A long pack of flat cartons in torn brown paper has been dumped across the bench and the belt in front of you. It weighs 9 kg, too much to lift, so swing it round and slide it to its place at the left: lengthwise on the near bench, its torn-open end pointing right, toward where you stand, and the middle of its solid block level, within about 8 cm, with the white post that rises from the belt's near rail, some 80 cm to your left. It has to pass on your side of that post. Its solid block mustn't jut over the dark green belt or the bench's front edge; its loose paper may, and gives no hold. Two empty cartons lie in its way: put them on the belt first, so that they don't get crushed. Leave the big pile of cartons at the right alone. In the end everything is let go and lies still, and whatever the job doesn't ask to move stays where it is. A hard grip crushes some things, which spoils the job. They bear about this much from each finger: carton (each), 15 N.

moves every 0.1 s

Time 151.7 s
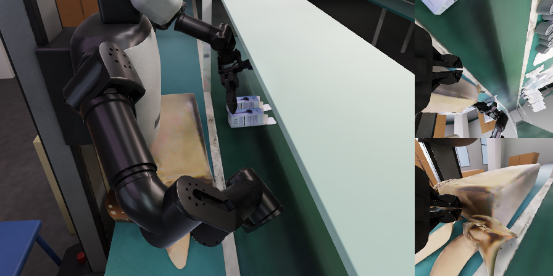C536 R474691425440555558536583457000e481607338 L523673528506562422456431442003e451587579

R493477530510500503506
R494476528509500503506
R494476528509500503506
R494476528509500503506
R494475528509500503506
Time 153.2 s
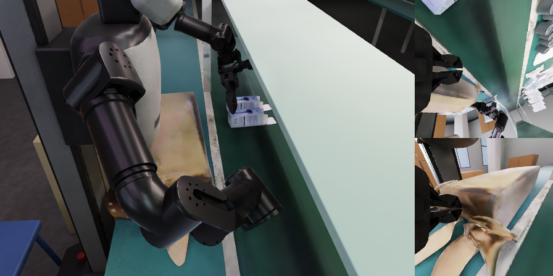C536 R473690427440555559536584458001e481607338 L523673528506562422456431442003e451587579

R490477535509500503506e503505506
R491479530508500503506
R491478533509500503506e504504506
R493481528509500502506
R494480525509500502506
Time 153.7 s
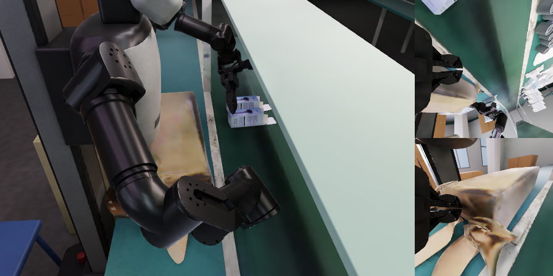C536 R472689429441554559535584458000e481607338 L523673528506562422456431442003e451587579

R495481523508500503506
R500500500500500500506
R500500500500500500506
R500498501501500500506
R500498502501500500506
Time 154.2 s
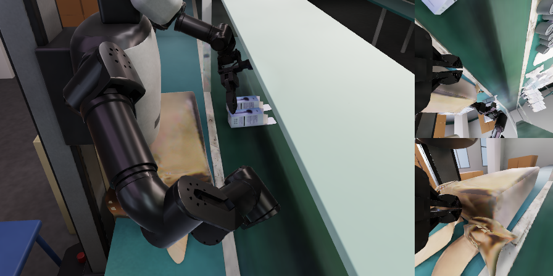C536 R472689429441554559535584459001e481607338 L523673528506562422456431442003e451587579

R500498502501500500506
R500498502500500500506
R500498502500500500506
R499498502501500500505
R499498502501500500505
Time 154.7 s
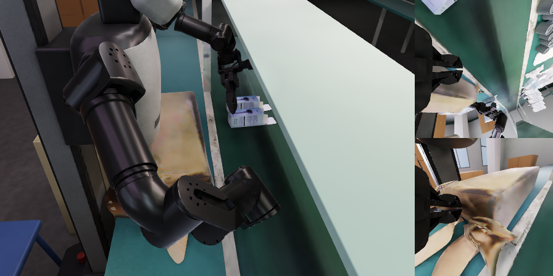C536 R473689428441555559536584459002e481607338 L523673528506562422456431442003e451587579

R499498502501500501505
R499498502501500501505
R499498502501500501505
R499498502500500500505
R499499502500500500505
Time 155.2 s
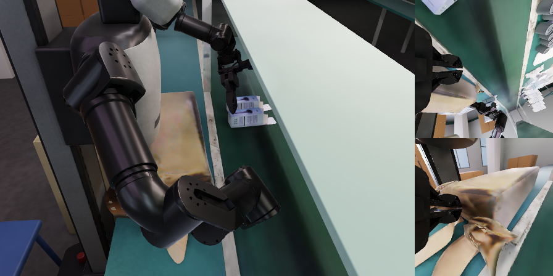C536 R473689428441554559535584458002e481607338 L523673528506562422456431442003e451587579

R500500501502500501505
R500501499504499501505
R501503498504500501505
R501505497503500501505
R501506496502500501505
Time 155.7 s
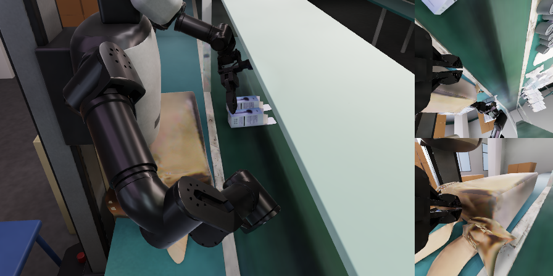C536 R473689429439549562534587465002e481608338 L523673528506562422456431442003e451587579

R501507495502499501505
R500506495
R500506497
R500507498
R500508499
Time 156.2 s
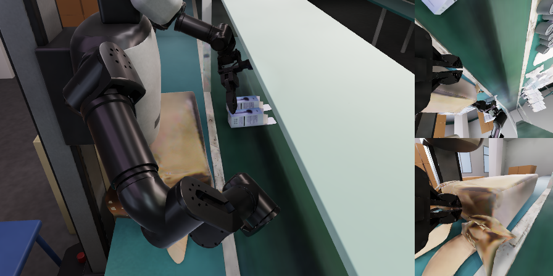C536 R473691428438547563534588467003e481609339 L523673528506562422456431442003e451587579

R499508499
R500507499
R500507498
R500505497
R499504497
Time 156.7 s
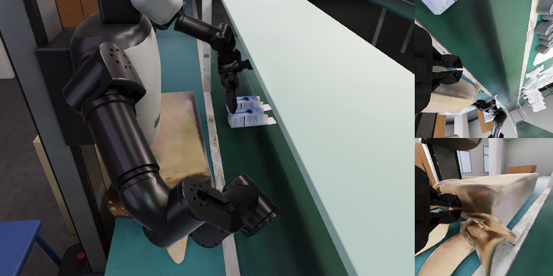C536 R473693429438547563534588467003e481609340 L523673528506562422456431442003e451587579

R500503497
R500503497
R500503497
R500503497
R500502498
R500501498
hold
R500496502
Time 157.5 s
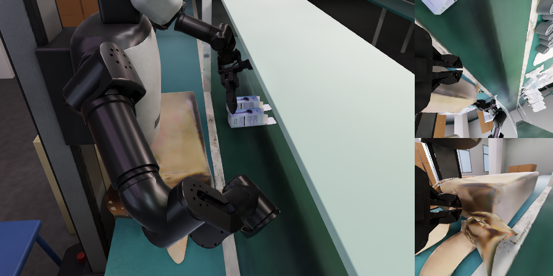C536 R473693428438548562534588466003e481609340 L523673528506562422456431442003e451587579

R499491506
R499489510
R500490512
R500489516501501500500
R499488519
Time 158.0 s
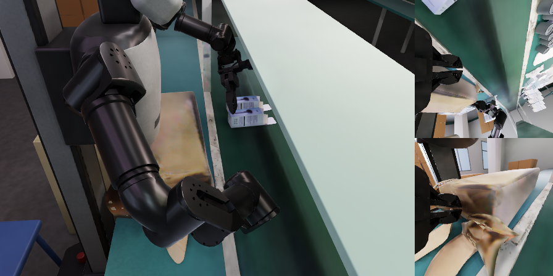C536 R472692429439551560534586461003e481609340 L523673528506562422456431442003e451587579

R499488521504500500500
R500488522506500500500
R500486522506500501500
R499485527507501501500e503504506
R499487524507501500500
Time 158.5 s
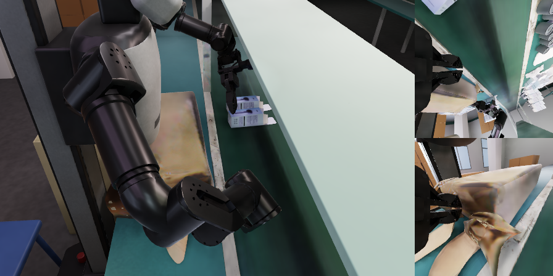C536 R472692428439553559534585459003e482609340 L523673528506562422456431442003e451587579

R499483533509501500500e503505506
R498487526507500501500
R497482540510501501500e505507509
R500500500500500500500
R500500500500500500500
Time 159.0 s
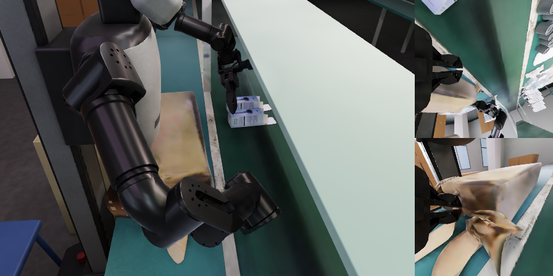C536 R472693427439553558534584458003e481609340 L523673528506562422456431442003e451587579

R500502495
R501502494
hold
hold
R501498503505500500500
R500498505509500500500
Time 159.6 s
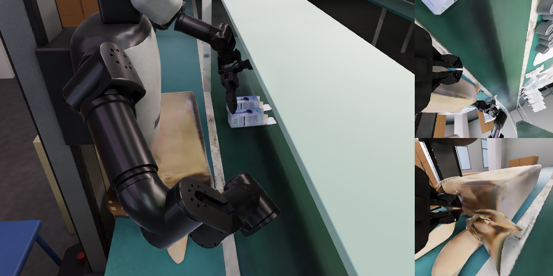C536 R473693426439552560534586461003e481609339 L523673528506562422456431442003e451587579

R498500504508500500500
R497500504504500501500
R498500504
R499500506
R499500504
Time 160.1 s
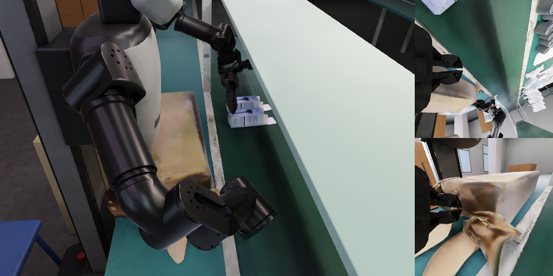C536 R472694428439548563534588466003e480610339 L523673528506562422456431442003e451587579

R500499504
R500499505
R500499506
R500500504
R500500504
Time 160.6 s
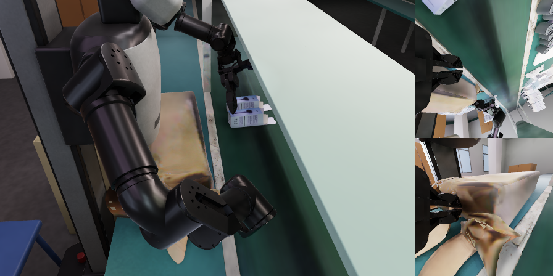C536 R471694429439548563534588465003e480610340 L523673528506562422456431442003e451587579

R500499505
R500498507
R500498507
R500500500500500500500
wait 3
R500493503
